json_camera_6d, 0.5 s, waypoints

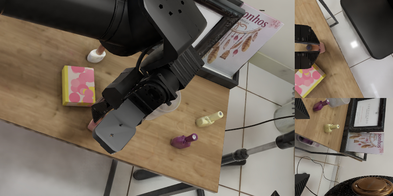R 302 194 742, -31 -59 75, 90 7 43, 108. L -87 44 687, -43 32 85, -70 -71 -9, 14. Camera 715, 43 -32 -84
{"right": {"position": [0.302, 0.194, 0.742], "rotation": [0.307, -0.805, -0.507, 0.899, 0.070, 0.433], "gripper": 0.108}, "left": {"position": [-0.087, 0.044, 0.687], "rotation": [-0.573, 0.629, -0.526, -0.699, -0.710, -0.087], "gripper": 0.014}}

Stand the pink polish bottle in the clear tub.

{"right": {"position": [0.302, 0.194, 0.742], "rotation": [0.307, -0.805, -0.507, 0.899, 0.070, 0.433], "gripper": 0.108}, "left": {"position": [-0.039, 0.014, 0.646], "rotation": [-0.172, 0.899, -0.403, -0.885, -0.320, -0.337], "gripper": 0.000}}
